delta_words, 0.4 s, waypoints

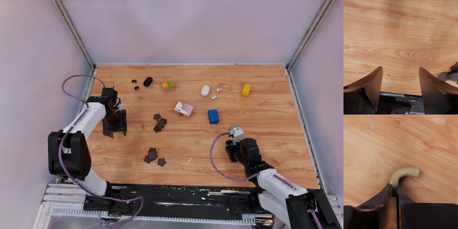R 208 952 378, -33 58 74, 91 -1 41, 9. L -293 889 437, -2 99 14, 99 0 14, 52. Camera 973, -5 86 51, 100 5 0

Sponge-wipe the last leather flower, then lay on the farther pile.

R right 1 tipaway 0 close 9 L left 2 down 1 away 1 tipaway 1 tipleft 1
